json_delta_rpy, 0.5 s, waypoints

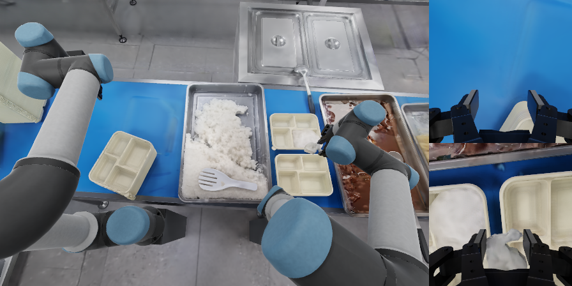R 336 -391 138, 0 0 -100, -100 3 0, 39. L 453 540 242, 0 0 -100, 18 -98 0, 53. Camera 6 37 944, 37 1 -93, 6 -100 1

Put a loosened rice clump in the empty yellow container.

{"right": {"position": {"x": -119.2, "y": -26.1, "z": -41.7}, "rotation": {"roll": 0.2, "pitch": 0.3, "yaw": 4.2}, "grip": 0.00}, "left": {"position": {"x": 0.0, "y": -0.1, "z": 0.1}}}
